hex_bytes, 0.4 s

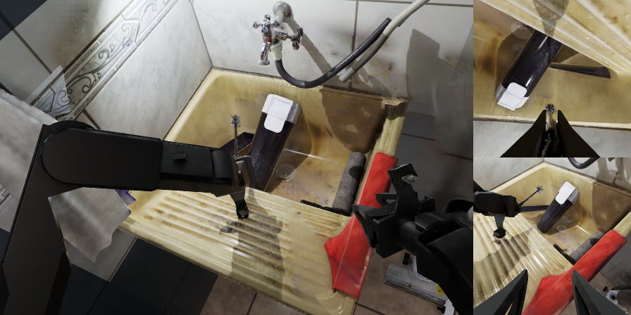R 113 559 264, -41 52 74, 91 16 39, 47. L -153 708 470, -3 75 66, -99 5 -11, 12. Camera 986, -18 80 57, 98 21 0

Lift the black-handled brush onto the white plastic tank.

8008008008008008008569657A9585A67808B3AFFF
